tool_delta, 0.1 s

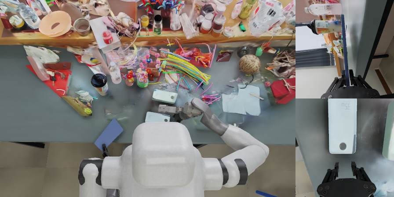R 161 1201 280, -24 97 3, 16 1 99, 31. L -242 1228 134, -30 8 95, 3 100 -7, 9. Camera 1256, 1 95 32, 100 -1 0

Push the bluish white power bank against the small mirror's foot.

R500500500500500500499 L500484498501500500491
